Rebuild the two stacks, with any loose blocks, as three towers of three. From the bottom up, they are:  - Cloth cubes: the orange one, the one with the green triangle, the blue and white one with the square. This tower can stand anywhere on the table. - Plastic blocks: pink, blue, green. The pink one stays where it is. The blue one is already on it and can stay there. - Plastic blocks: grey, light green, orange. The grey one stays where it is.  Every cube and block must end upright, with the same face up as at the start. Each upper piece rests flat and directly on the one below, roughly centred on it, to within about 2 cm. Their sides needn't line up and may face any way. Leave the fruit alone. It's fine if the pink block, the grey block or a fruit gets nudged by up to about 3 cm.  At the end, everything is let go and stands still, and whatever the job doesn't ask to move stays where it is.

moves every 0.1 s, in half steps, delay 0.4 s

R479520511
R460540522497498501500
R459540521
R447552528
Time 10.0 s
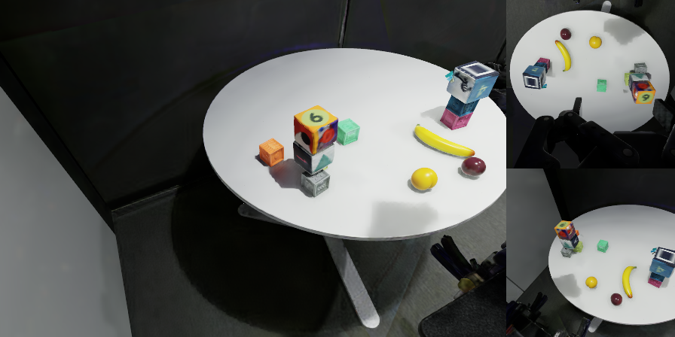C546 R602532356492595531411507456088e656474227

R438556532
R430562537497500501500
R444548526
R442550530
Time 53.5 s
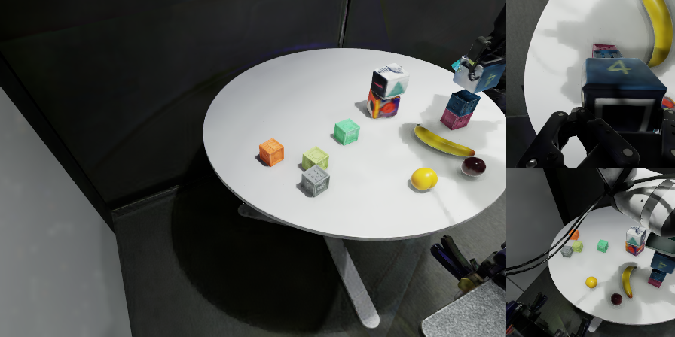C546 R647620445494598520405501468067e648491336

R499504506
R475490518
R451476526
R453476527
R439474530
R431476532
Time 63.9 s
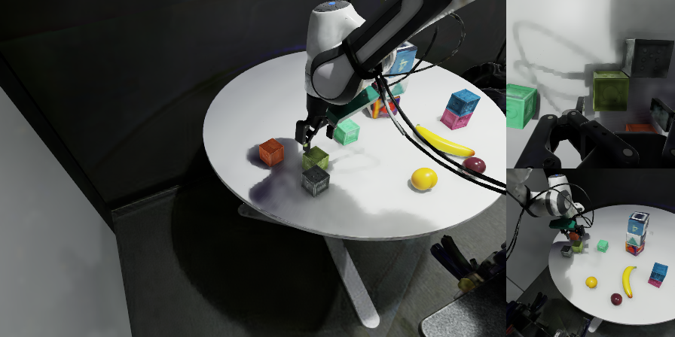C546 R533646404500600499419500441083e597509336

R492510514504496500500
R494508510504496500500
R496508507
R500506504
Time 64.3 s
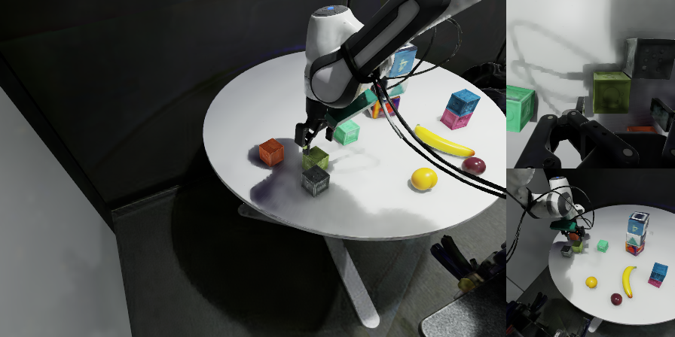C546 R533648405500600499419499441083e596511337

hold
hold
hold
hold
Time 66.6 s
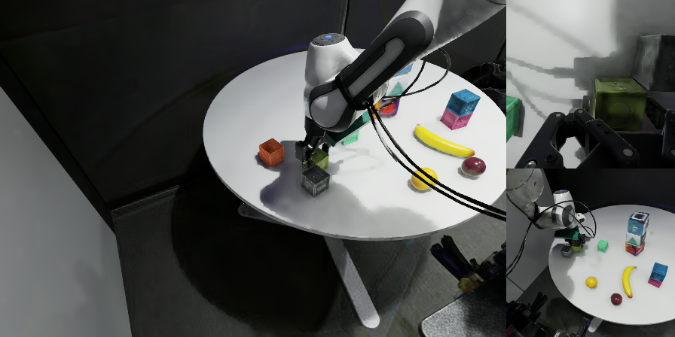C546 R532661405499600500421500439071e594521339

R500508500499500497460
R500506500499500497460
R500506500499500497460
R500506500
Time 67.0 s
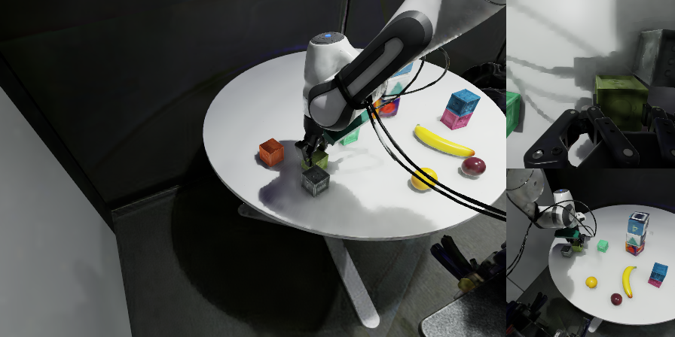C546 R532661406499600501421500439048e593521339

R500506500
R500508500
R502506501
R510504506
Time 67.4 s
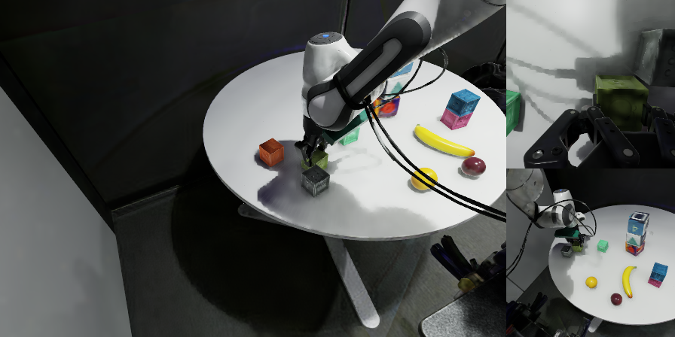C546 R532661406500600501421501438048e593522339

R518500513
R526494519
R534488525
R535474524
R530458521
R518428509
R509400501
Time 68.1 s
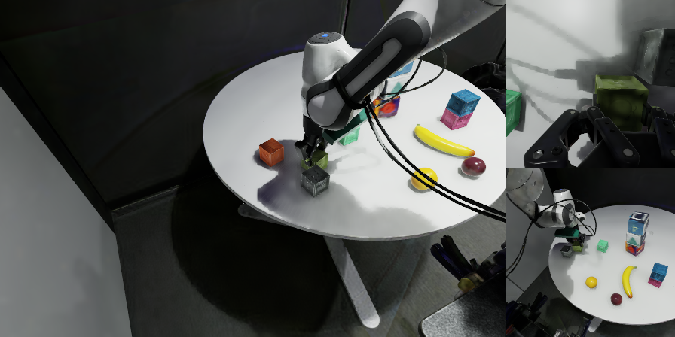C546 R532661407501600501421501438048e593522339

R505406491
R508422484
R511446474
R512466470493498503490
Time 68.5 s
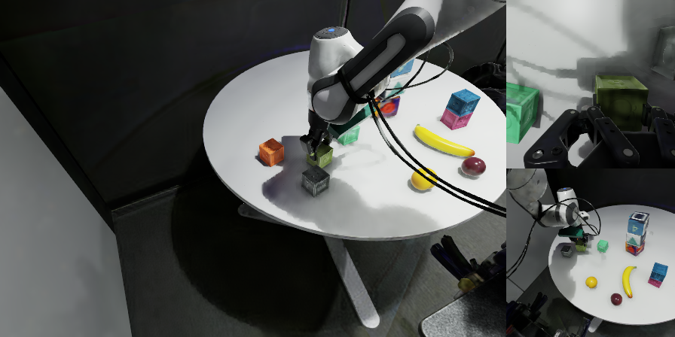C546 R536659411501600502421502439048e595521339

R512476470493500503490
R511484474
R511492479
R506498483
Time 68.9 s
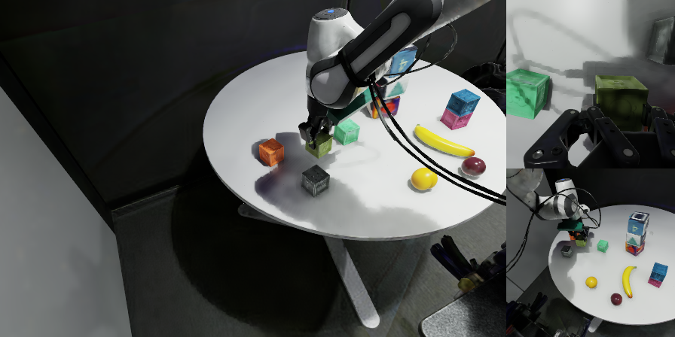C546 R535651413501600504421503439048e596516338

R502504489
R497506498
R495504504
R494504506
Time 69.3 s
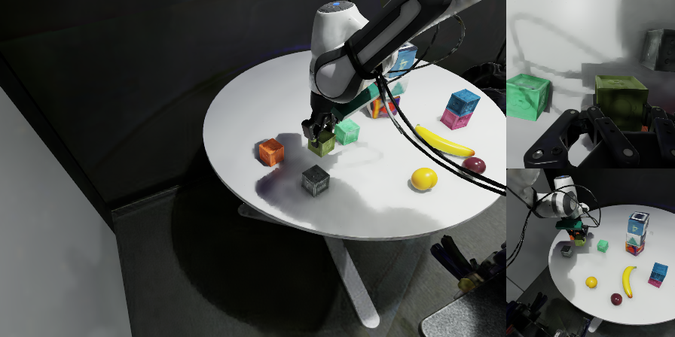C546 R537648411500600501421501438048e598512338

R495504509
R495504509
R495504509
R496504507
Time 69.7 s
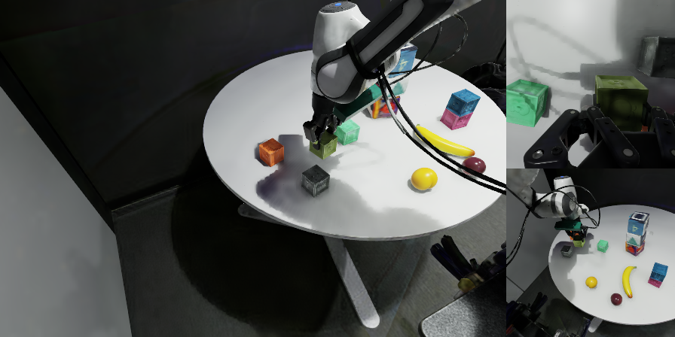C546 R537648409500600500421500439048e598511338

R496504507
R497504505
R497504505
R497504505
R496478495
R494450487
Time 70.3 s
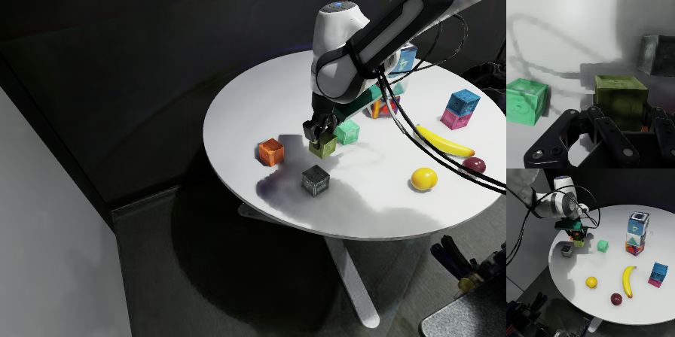C546 R537647409500600501421500439048e598511338

R486440458
R482434430
R487440414
R491458396
R495474394
R499486398499506497490
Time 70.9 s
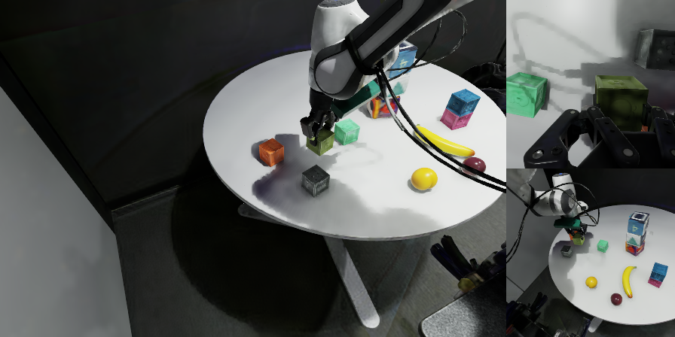C546 R534644409498600502421500438048e598509337

R506490422499506497490
R509500440501506498490
R514506455502506497490
R514512462502506497490
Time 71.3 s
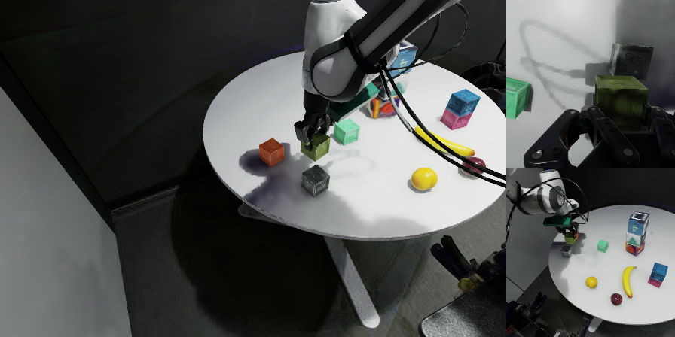C546 R530640398499600501423499437048e596503332

R514512466502506497490
R512510472502506497490
R513506480502506497490
R513508487502506497490
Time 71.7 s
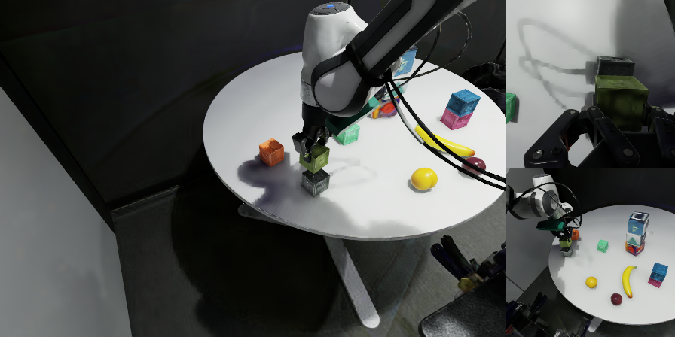C546 R528642391498600500423499437048e595501330

R512512491502506497490
R511516493504506498490
R511520493504506498490
R511516493502504497490
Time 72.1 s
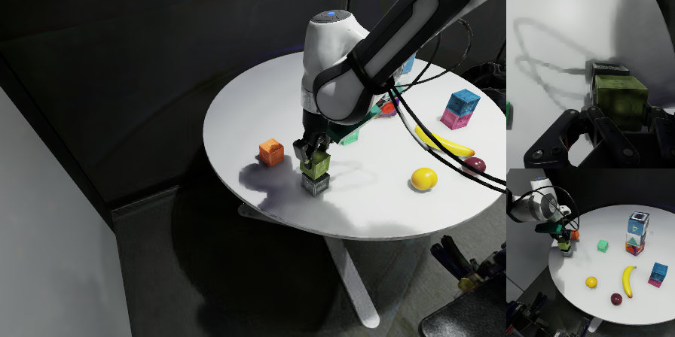C546 R528644388498600500423498437048e594501330

R511512493503504495490
R509506494503504495490
R507502497505504496490
R508500498505504496490
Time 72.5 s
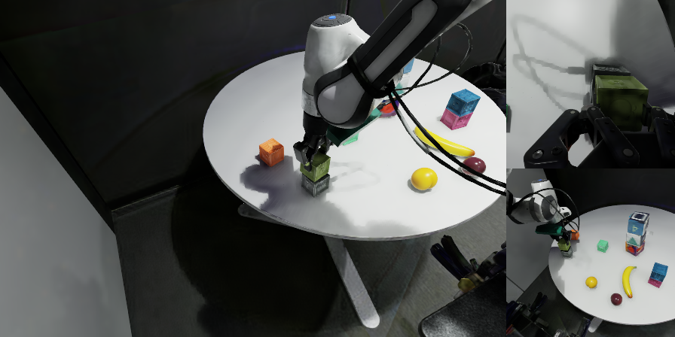C546 R528646387498600500422498437048e594502330

R508500498505504496490
R508500498
R509500496
R507498497
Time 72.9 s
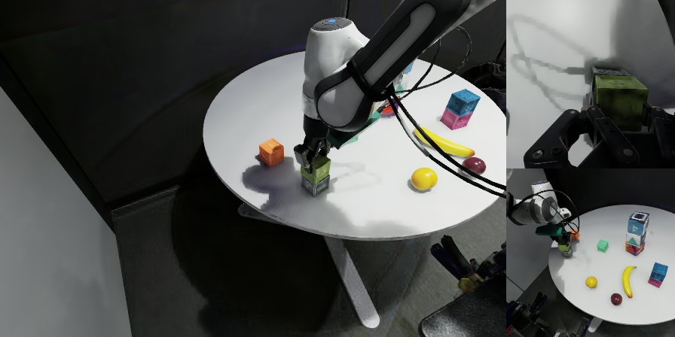C546 R529647387498600500422498437048e593503330

R507496497
R506494499
R504494498
R504494498
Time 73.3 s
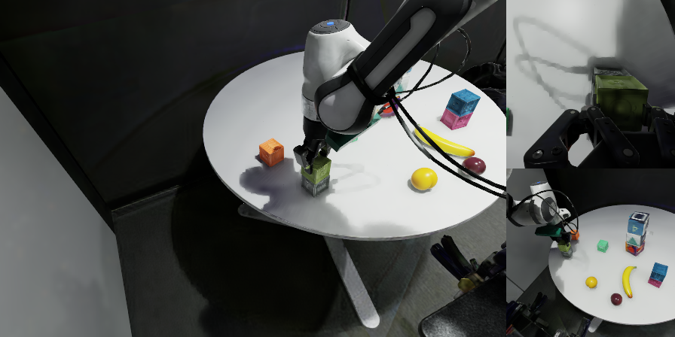C546 R529647387500600501421501438048e593503330

R504494498
R503494499498500499531
R501496498498500499531
R501496498497500501531
R501496498497500501524
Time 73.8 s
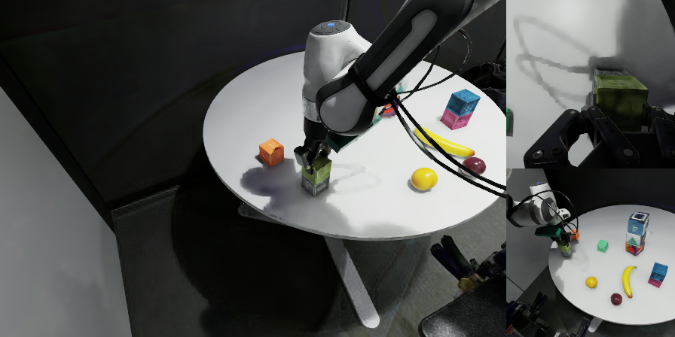C546 R529648387500600502421501438048e593502330

R503472495497500501514
R504450493497500501505
R489428510502502504500
R472412527506502506500
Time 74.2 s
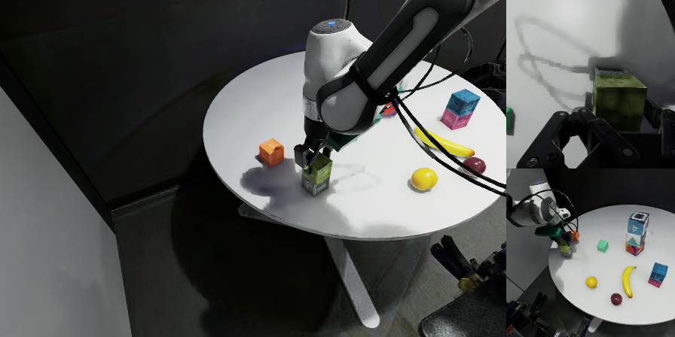C546 R530647387500600502421501438070e593502329

R454438544508502510500
R441470553508504510500
R432502561508504510500
R439520549505504508500
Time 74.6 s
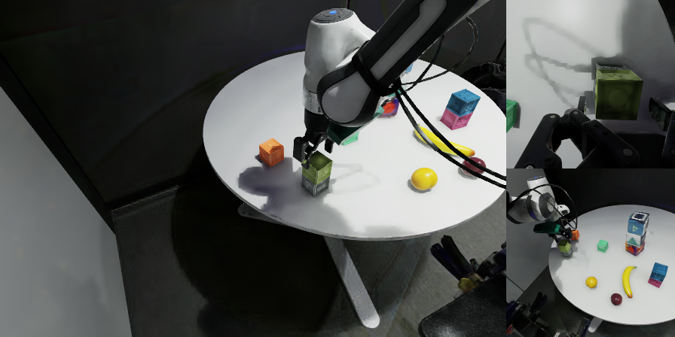C546 R529641388499600504421502438079e594499328

R431538558505502508500
R427552568506502509500
R418558579509504508500
R432554568509502508500
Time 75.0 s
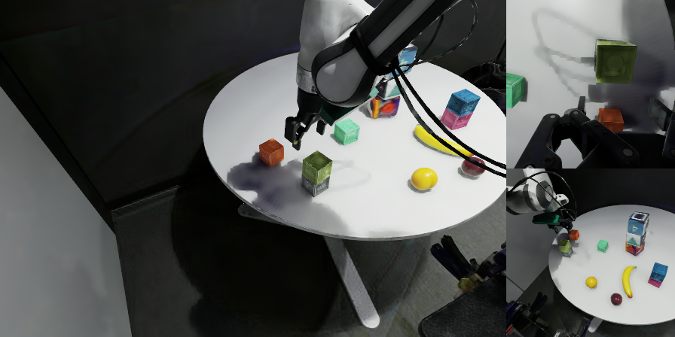C546 R523632395495599509421502439079e594496327

R429558569509502508500
R431556570509502508500
R430554572511502509500
R435552568511504509500
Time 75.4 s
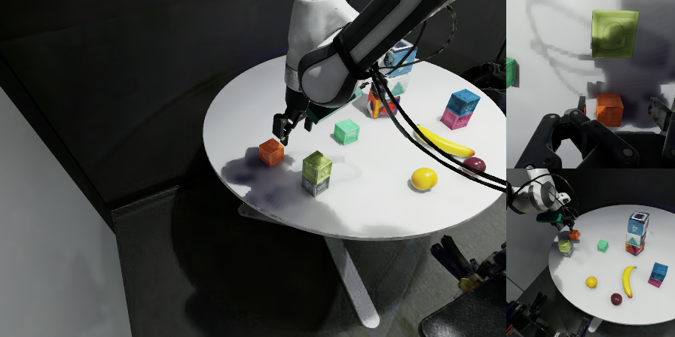C546 R516635402492599512420501440079e592503329

R447548555507502507500
R454546547507502507500
R460544541506502506500
R465540537507502504500
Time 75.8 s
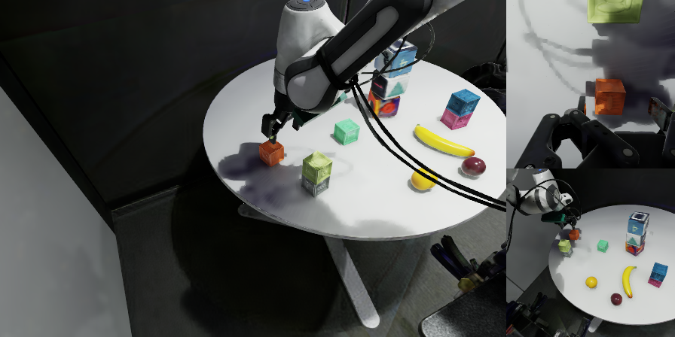C546 R509639409489598516420501440079e588512332

R467538534507502504500
R469538530507502504500
R472538527505502503500
R472536527505502503500
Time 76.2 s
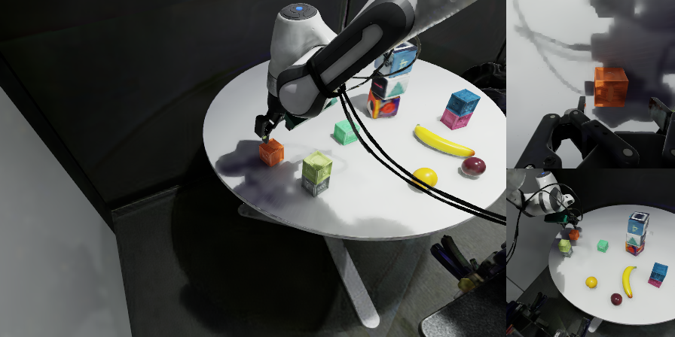C546 R505642414487597518420500441079e586519333

R474536526504502505500
R479532522
R484528518
R486526515
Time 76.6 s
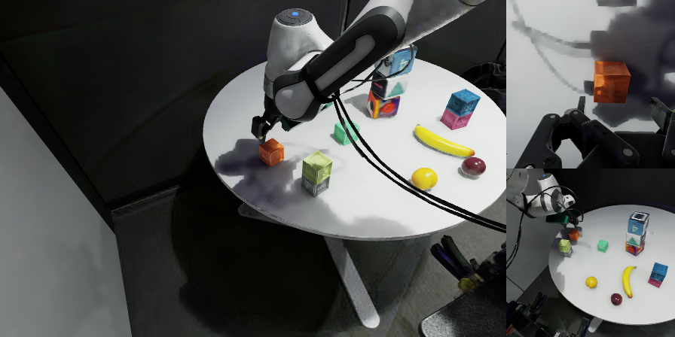C546 R503644416486597520419501441079e585524333

R487522513
R488522512
R488522512
R488520512
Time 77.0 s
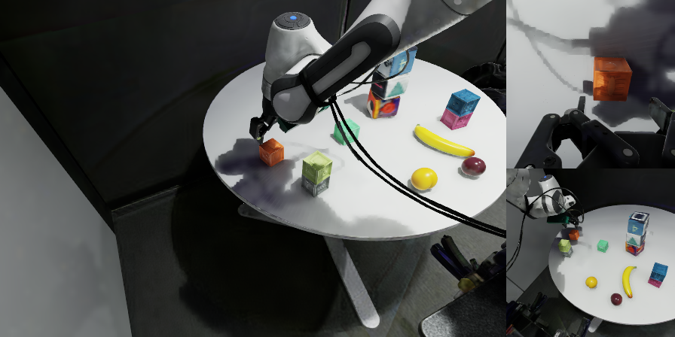C546 R501646417486597521419501441079e585526333

R488512512
R489504510
R491496506
R496492502
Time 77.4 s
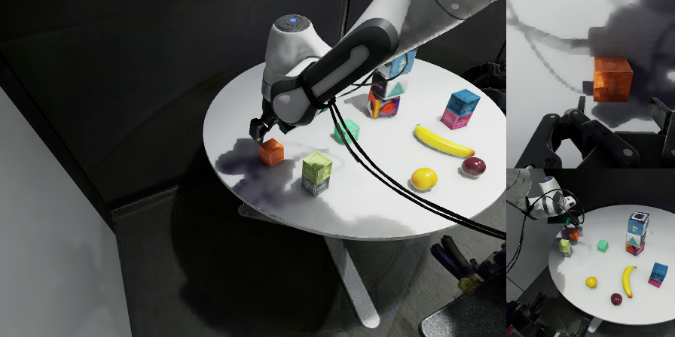C546 R501647418485597521419501441079e584528333

R500492500
R504496498
R505498496
R505498496
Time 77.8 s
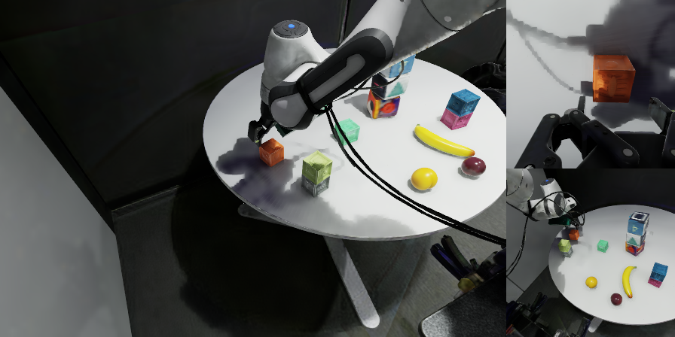C546 R500649419485596522419500441079e584532334

R505498496
R503498495
R503498495
R503498495
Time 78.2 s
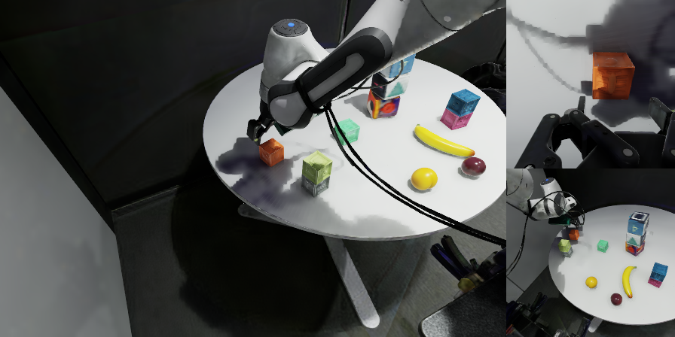C546 R499649419484596522419500442079e584532334

R505498496
R505498496
R511504490489496491500
R516510486478494482500
R512524488479494485500
R496536500485494493500
R487558506493496500500
R486576508
R487576506
R489566507
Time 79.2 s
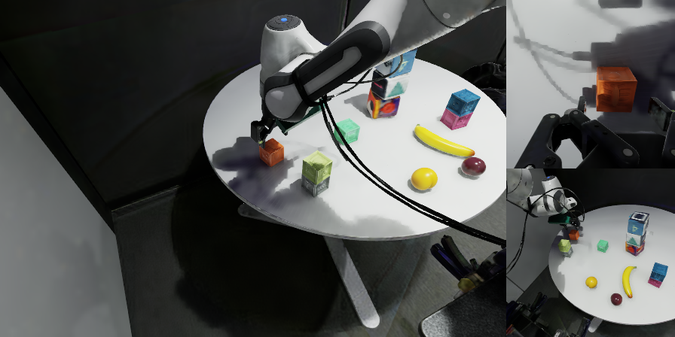C546 R503649417492599515419502441079e584533333

R488544509500496504492
R488524512500496504492
R487510513501496506460
R487506513500496504460
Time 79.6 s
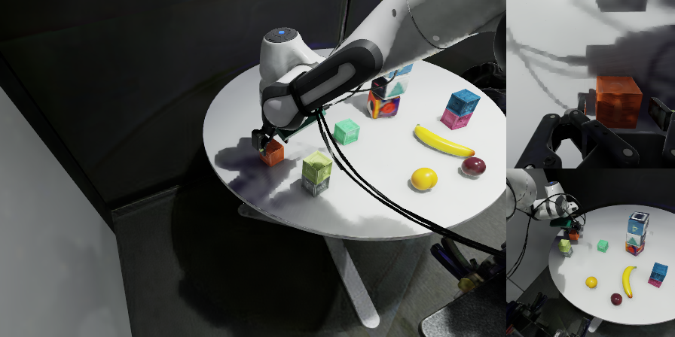C546 R503658416494599512419502441079e583540334

R486506510500496504460
R489508510500496504460
R490508508500498504460
R490508508500498504460
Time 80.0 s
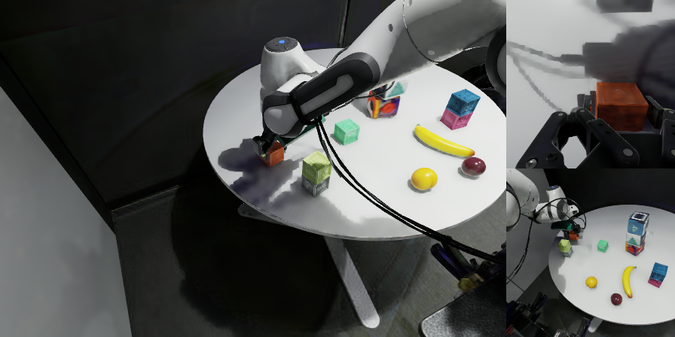C546 R503661416494599512419502441063e583544333

R490508508501500506460
R490508508
R490508508
R490508508
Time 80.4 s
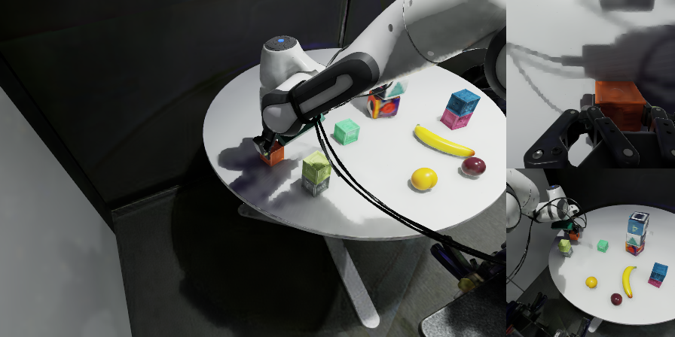C546 R503661416494599512420502440048e583545333

R490508508
R491492506
R493478503
R493442503
R494408501
R500412500
R507424497
R511448493
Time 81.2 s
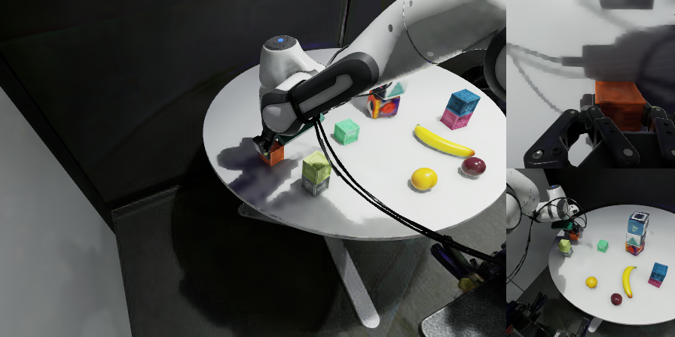C546 R503661416493599512420502440048e583545333

R516470489
R515478488
R512480491
R510478492
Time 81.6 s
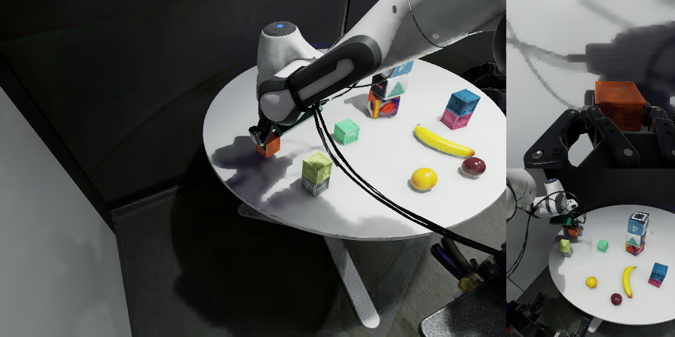C546 R500653418491599514420501440048e583540334

R511486490
R511498486
R508510486
R506516490
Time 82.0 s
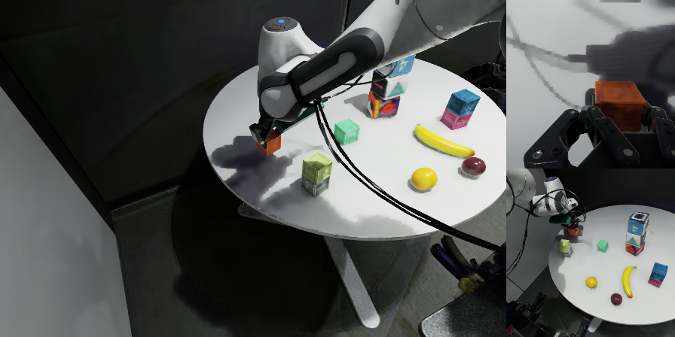C546 R501650418491599513420501440048e584537334

R502514497
R501508503
R499502506
R497500508
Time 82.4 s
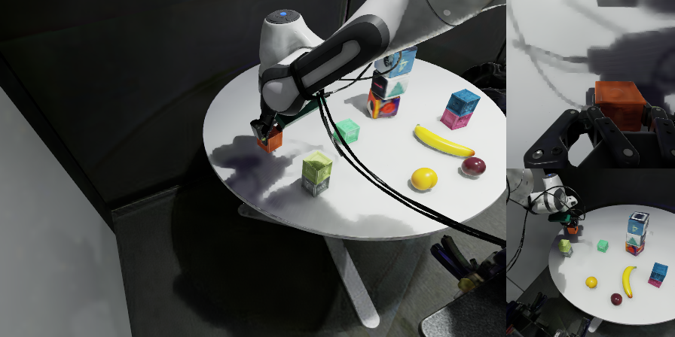C546 R502648417491599512420500440048e584533334

R497500508
R496500507
R497500505
R497500505
R497502505
R497502505
R498504503
R499504502
R499506502
